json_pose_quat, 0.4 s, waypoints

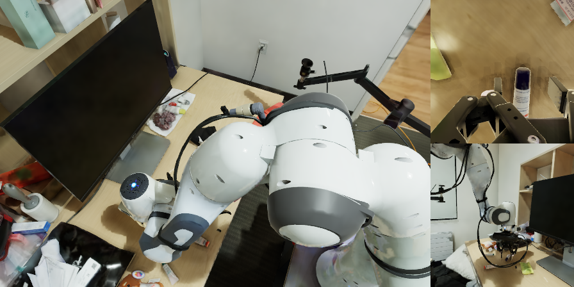R 553 95 20, -2 -2 -100, -70 71 1, 56. Camera 279 276 921, 23 -52 -82, -91 -40 0
{"arm": {"position": [0.553, 0.095, 0.020], "rotation": [0.014, 0.379, -0.925, 0.003], "gripper": 0.056}}

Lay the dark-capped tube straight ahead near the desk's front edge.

{"arm": {"position": [0.562, 0.099, 0.011], "rotation": [0.002, 0.377, -0.926, 0.000], "gripper": 0.012}}
